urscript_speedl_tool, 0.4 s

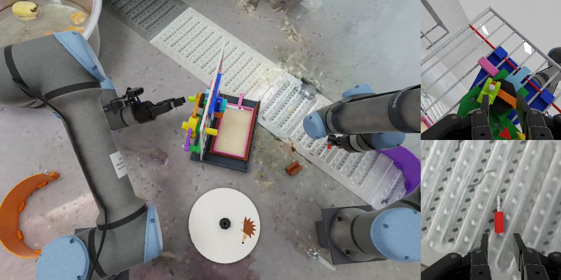R 515 901 315, 8 97 25, 96 0 -30, 28. L -78 784 428, 93 -35 13, -18 -72 -67, 31. Camera 973, 3 94 34, 100 -3 0

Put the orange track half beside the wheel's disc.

speedl(in_tool([0.000, 0.000, 0.000, 0.00, 0.00, 0.00]), a=5) # right
rq_move(172) # right
speedl(in_tool([0.001, 0.002, -0.005, 0.00, 0.00, 0.00]), a=5) # left
rq_move(165) # left
